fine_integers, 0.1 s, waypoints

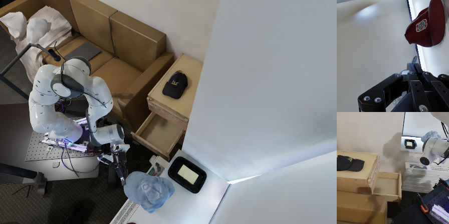R 392 -362 187, 22 -97 4, 16 -1 -99, 3. Camera 622 -485 1258, 4 45 -89, 100 -7 0
39170,-36150,18666,-682,20019,-20509,262

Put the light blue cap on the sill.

43127,-44045,14333,-902,19940,-20378,1
